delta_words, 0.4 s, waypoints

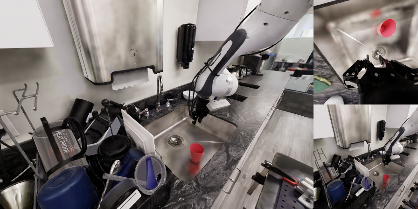R 239 439 609, -11 99 4, -88 -8 -47, 38. Camera 466, -1 46 89, 100 1 0

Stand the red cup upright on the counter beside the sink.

R right 21 down 23 near 91 tipnear 6 open 4
